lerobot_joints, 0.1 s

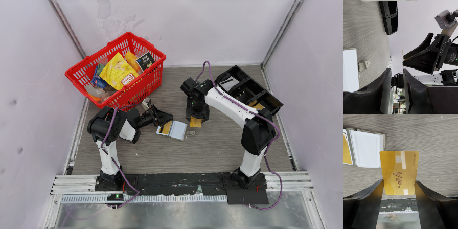R joints 39 104 91 -69 8 45, 271 -87 135, 20 -1 -98, -11 -99 -1, 53. L joints -19 113 28 81 45 -86, 304 43 112, 43 -90 -4, 0 -4 100, 20. Camera -171 10 952, 50 2 -86, -1 -100 -3
{"right_j1.pos": 38.6, "right_j2.pos": 103.9, "right_j3.pos": 91.4, "right_j4.pos": -68.9, "right_j5.pos": 7.9, "right_j6.pos": 44.8, "right_grip.pos": 61, "left_j1.pos": -19.4, "left_j2.pos": 113.0, "left_j3.pos": 28.3, "left_j4.pos": 81.4, "left_j5.pos": 45.1, "left_j6.pos": -86.3, "left_grip.pos": 23}

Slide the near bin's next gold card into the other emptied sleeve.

{"right_j1.pos": 44.1, "right_j2.pos": 107.9, "right_j3.pos": 96.8, "right_j4.pos": -70.5, "right_j5.pos": 12.5, "right_j6.pos": 55.8, "right_grip.pos": 56, "left_j1.pos": -19.4, "left_j2.pos": 113.8, "left_j3.pos": 28.3, "left_j4.pos": 82.5, "left_j5.pos": 44.0, "left_j6.pos": -87.0, "left_grip.pos": 23}
